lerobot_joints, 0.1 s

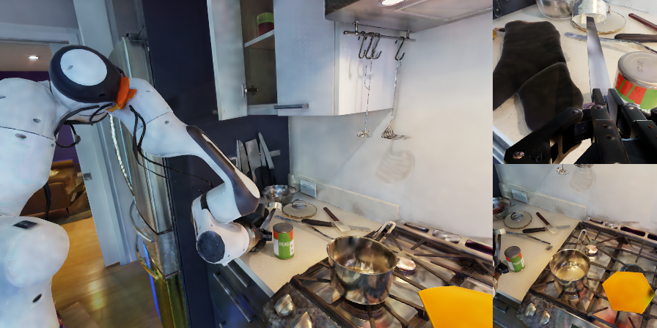R joints 27 26 -44 -139 139 120 29, 606 -96 122, 88 27 -40, 29 -96 0, 10. Camera -2 -562 555, 75 62 -24, 62 -78 -7
{"j1.pos": 26.9, "j2.pos": 26.0, "j3.pos": -44.2, "j4.pos": -138.6, "j5.pos": 138.6, "j6.pos": 120.2, "j7.pos": 29.4, "grip.pos": 12}

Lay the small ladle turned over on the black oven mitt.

{"j1.pos": 23.2, "j2.pos": 35.5, "j3.pos": -40.3, "j4.pos": -135.4, "j5.pos": 142.5, "j6.pos": 114.7, "j7.pos": 28.4, "grip.pos": 0}
